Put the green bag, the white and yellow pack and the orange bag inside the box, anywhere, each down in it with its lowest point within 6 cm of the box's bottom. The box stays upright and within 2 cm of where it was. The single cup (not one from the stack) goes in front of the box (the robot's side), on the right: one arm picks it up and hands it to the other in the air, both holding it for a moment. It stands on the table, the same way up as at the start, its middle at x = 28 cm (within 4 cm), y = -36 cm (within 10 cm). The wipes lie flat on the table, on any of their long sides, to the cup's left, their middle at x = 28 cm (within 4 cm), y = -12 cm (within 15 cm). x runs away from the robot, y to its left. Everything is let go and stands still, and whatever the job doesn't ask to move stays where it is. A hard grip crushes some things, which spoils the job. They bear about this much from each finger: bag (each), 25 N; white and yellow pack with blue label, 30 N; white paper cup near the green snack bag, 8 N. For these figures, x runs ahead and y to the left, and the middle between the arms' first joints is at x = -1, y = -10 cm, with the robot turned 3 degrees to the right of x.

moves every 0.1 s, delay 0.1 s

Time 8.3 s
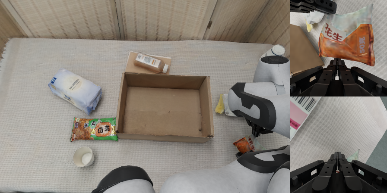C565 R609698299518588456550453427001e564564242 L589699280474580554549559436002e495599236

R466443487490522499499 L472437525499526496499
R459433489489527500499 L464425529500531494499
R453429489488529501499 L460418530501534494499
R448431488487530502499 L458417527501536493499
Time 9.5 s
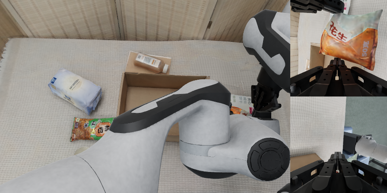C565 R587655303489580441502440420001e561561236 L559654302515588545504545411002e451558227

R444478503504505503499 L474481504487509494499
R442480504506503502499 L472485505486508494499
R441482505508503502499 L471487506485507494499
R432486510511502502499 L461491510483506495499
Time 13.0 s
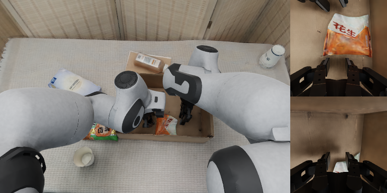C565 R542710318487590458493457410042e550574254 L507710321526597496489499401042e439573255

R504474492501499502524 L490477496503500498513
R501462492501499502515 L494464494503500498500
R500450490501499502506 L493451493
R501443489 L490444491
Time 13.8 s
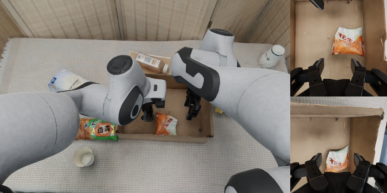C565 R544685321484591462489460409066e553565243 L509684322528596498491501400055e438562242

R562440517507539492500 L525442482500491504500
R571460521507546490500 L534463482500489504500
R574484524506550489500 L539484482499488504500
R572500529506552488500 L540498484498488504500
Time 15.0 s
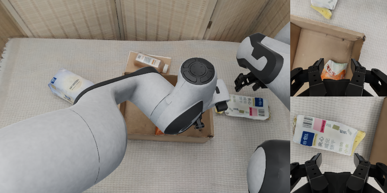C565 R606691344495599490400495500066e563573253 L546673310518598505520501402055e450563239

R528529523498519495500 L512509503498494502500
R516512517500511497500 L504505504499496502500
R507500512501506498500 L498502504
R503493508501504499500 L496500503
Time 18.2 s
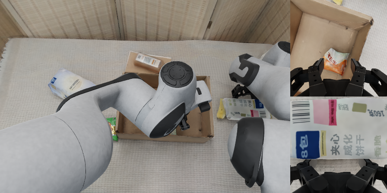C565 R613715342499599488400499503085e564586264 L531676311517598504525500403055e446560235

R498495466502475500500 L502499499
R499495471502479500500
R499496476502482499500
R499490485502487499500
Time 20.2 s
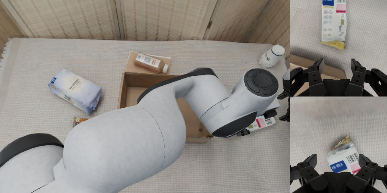C565 R639696324488599499493498400085e583572245 L581681306519598504523499403055e470581248

R524515506501463507500 L527572515500497503500
R515514507500475504500 L519547516501498502500
R509511508500484502500 L514525515503498501500
R505507508500490501500 L510509513503498501500
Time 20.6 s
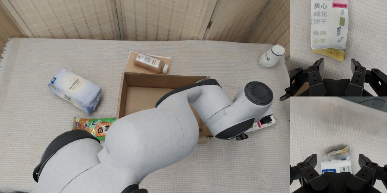C565 R644698324483598496518500402085e589576246 L586698307517598501524497403055e477592253

R503503507500493500500 L507502512504498501500
R504501505500494499500 L505502510503498502500
R505501503500495499500 L503505508503499502500
R504502502500496499500 L502506505
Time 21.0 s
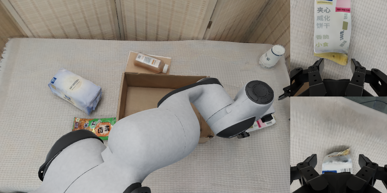C565 R644699325482598496522500403085e590578247 L587698309518598503524498403055e479594253

R503502501 L501507502
R502502500 L500505501
L499502501
L498500501
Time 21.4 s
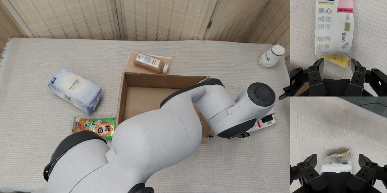C565 R646699325483598495525500403085e591579247 L588700310517598505525500403055e480596253

L498498500
L498497499
L498498498
L498499498
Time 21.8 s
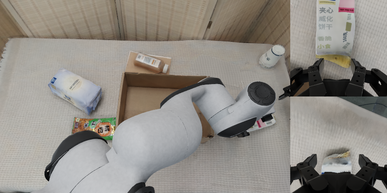C565 R645699326483598495525500403085e591579247 L588700310517598504525500403055e480597254

L498499498
L499499498
L499499498
L499499498
L499499498
L498499498
L498499498
L498499499
L498499499
L498499499
R493504497500504500470 L490504504500504500500
R486509494500508500470 L482509510500508500500
R485523494500508500474 L484523511500507500500
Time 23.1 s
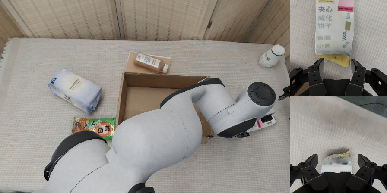C565 R645700325483598495524499403071e591579247 L586700310516599504523500403055e480596254

R486535496501506500484 L490535510500505499500
R489534498502505500494 L498534506500503498500
R492530501502504500500 L506531505500502497500
R495524503502504500500 L509525505501502496500
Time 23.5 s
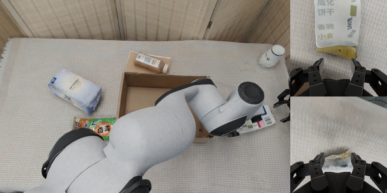C565 R642707323483598494521498402055e591580248 L582706311514599502520499402055e479597255

R496518505502503500500 L510520507502502496500
R497512505502503501500 L510514509502501496500
R497508506502503501500 L509510509502501497500
R493505505503503501500 L514508510502501497500
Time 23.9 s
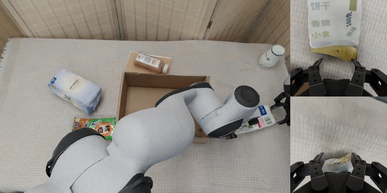C565 R642711322483598494521497402055e592582249 L582711310514599501519499402055e479600256

R488505504503503500500 L519507511502501497500
R483505503503503500500 L523506512502501497500
R479504501502503500500 L526506512502501497500
R477503500502504501500 L526505511
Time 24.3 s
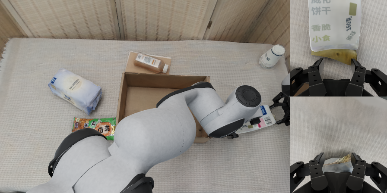C565 R640712323483598494521498402055e591582250 L584710311515599502519499402055e480601256

R476500499502504501500 L525504510
R480498498503504501500 L520504509
R481498498502504501500 L519504509
R481497498502503501500 L518503508
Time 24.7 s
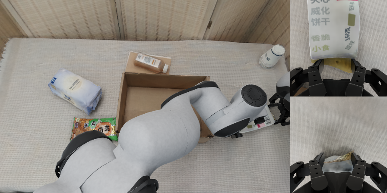C565 R638713323484599495521498402055e590581250 L587710312514599502519499402055e482603256

R482496498502503502500 L518502508501501497500
R482480499501503502500 L518487507501501497500
R482466499501503502500 L518472506501501497500
R482454499501503502500 L518460505501501497500
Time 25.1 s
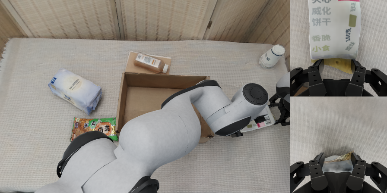C565 R638711324485599496521499402055e589579248 L587708313514599502519500402055e482603255

R481447496500503503500 L517452503501501496500
R480460494500502503500 L516462500500501496500
R480476492499502503500 L516475498500501496500
R479491491498502503500 L515489496499502496500
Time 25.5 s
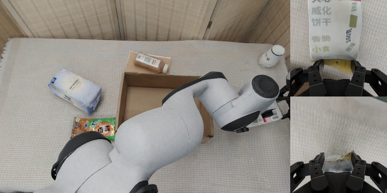C565 R638697325486599498520501402055e587574245 L588696315513599505520502402055e482600254

R479501491498502504500 L515498496498502496500
R479504492498502504500 L516501496498501495500
R480503493498502503500 L517500497499501495500
R481501494498502503500 L517500498499501495500
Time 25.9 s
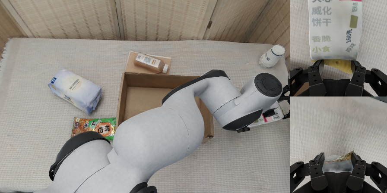C565 R638697324485599498520501402055e586573243 L587696314512599504520501402055e481598254

R481501495498502503500 L517499498499501495500
R481501495498502503500 L518499498499501495500
R476487496499502503500 L512486500499502495500
R471474498499502503500 L507473502499502495500
R461453499499503503500 L497452505500503496500
R452436500499504503500 L488434507500504496500
R441428501500504502500 L476427509500505497500
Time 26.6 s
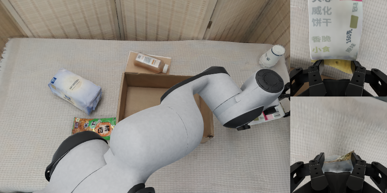C565 R636691326485599498518501402055e584570241 L585691316512599504519502402055e479595253

R432428500500505502500 L468426508500506497500
R422441499500506502500 L458439509500506498500
R414453499500506502500 L451451510499507498500
R408471500500507502500 L445469511499508498500
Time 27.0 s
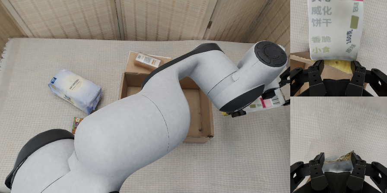C565 R623670330486599502514504401055e575562234 L572670322509599506516504401055e470583250

R405484501500507501500 L442481512499508498500
R403494502500508501500 L441491513500509498500
R404500504501508500500 L443496514501509497500
R406502505502508500500 L445497515501509497500
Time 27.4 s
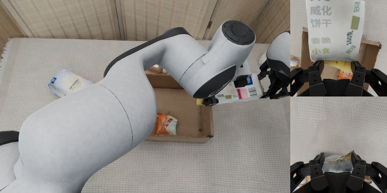C565 R600663333486599503509504400055e567557228 L548664328504600504510504401055e459573248

R408501506503508499500 L448496517502509496500
R409500507503508499500 L449496518503509495500
R409499508504509499500 L450495519504509495500
R409504508504509499500 L451501520504509495500
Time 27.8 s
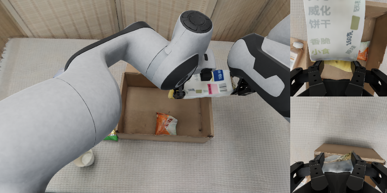C565 R576664337488599505502506400055e561556226 L524665335500600504504504400055e450567245

R410510509504509499500 L452506520504509495500
R418527508504508499500 L461524518504508495500
R426543509503507500500 L469539516504507495500
R445563507502505501500 L487557512504506494500
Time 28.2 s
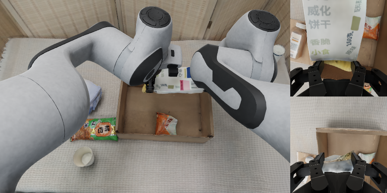C565 R554666340492599509496509400055e557556227 L502668342498600506498506400055e444564243

R460578507502504501500 L502569509503505494500
R474586506501504502500 L516578508503505494500
R481589506501503502500 L524582508503504495500
R484579507502503502500 L528575509503503495500
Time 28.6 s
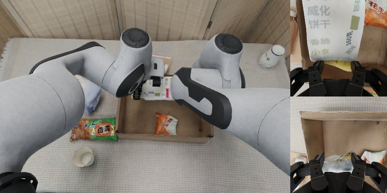C565 R545690340492599509494509401055e556562238 L493690342499600506495506400055e443569250

R485568508502502501500 L529567509503502495500
R485548508503502501500 L529548510503502495500
R485531510503502501500 L528532511504501495500
R484515511503502501500 L528516513504501496500
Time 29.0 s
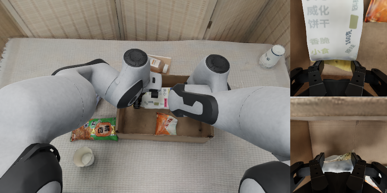C565 R545707339492599508494508401055e557568248 L493707341499600505494505400055e445575257

R484505512503502501500 L528506513504501496500
R484501511503502501500 L528503512504501496500
R483500510503502501500 L527503511504501496500
R483500510503502501500 L527504510504501496500
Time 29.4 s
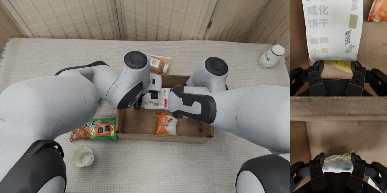C565 R545709340492599509493508401055e558570250 L493709342499600505493505400055e445576258

R483501509503502501500 L527504510504501496500
R484501509503502501500 L527504510504501496500
R484501509503502501500 L528504510503501496500
R498501508503502501500 L513505511503501496500
R511502508503502501500 L499507512503501496500
R518501507503502501500 L493505512503501496500
R523500506 L486503512503501496500
R518498504 L489500511503501496500
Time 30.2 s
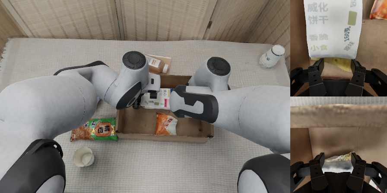C565 R548709341492599510492509401055e558570250 L492709343500600506494506400055e445576258

R510496503 L495496509503501496500
R502483502 L501482507503501496500
R498471501 L506469506503501496500
R498457500500492501500 L507458505502501496500
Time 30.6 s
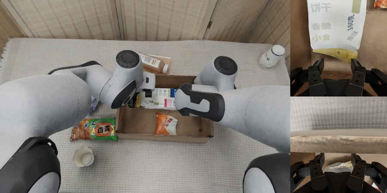C565 R552708342492599511491510401055e560569249 L488708344500600507494507400055e443575258

R500448497499486501500 L505452503501501497500
R503431496498476501500 L502439500
R505419495498468502500 L500428498
R502427492498459503500 L488432481499494499500
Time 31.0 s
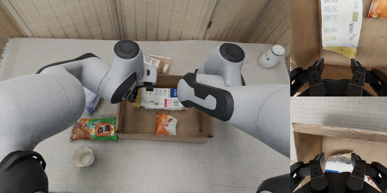C565 R552693343492599509508509401055e560564242 L490694345502600509494509401055e441570251

R499441489498453504500 L476440464499487499500
R493463485498445505500 L463463445498480499500
R488481483498440507500 L455481432498475499500
R485493482499436509500 L451493425497473500500
